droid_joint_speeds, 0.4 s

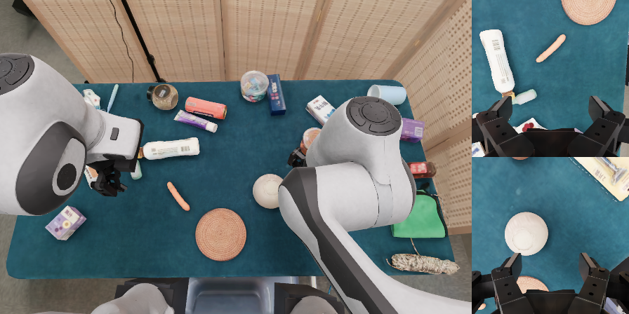R joints 15 -30 -4 -156 -2 126 9, 353 -180 237, 0 1 -100, -67 -74 0, 64. L joints 0 -40 -1 -152 0 113 44, 338 245 313, 2 1 -100, -100 0 -2, 85. Camera 173 -16 854, 36 3 -93, 7 -100 -1

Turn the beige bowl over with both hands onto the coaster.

[0.19, 0.23, -0.05, 0.02, -0.02, 0.21, -0.55, 0.25, 0.00, 0.00, 0.00, 0.00, 0.00, 0.00, 0.00, 0.00]
